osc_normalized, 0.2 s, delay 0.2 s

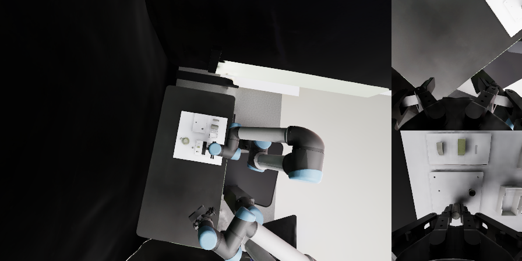R 305 -133 48, -7 0 -100, 1 -100 0, 15. L 326 253 293, -1 2 -100, -67 -74 -1, 85. Camera 434 -82 1293, 2 -14 -99, -99 -16 0

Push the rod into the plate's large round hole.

[-0.008, 0.001, -0.006, 0.000, -0.044, 0.000, 0.99, 0.000, 0.000, 0.000, 0.000, 0.000, 0.000, -1.00]
